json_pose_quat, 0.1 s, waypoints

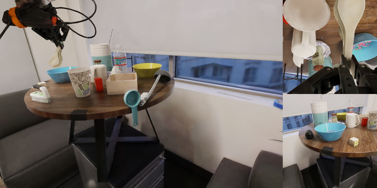R 404 30 215, 45 42 -79, -59 80 9, 10. Camera 87 -613 241, 74 56 -37, 59 -80 -4
{"arm": {"position": [0.404, 0.030, 0.215], "rotation": [0.293, -0.282, 0.903, 0.141], "gripper": 0.010}}

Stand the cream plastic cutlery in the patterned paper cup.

{"arm": {"position": [0.408, 0.033, 0.219], "rotation": [0.298, -0.294, 0.896, 0.150], "gripper": 0.000}}
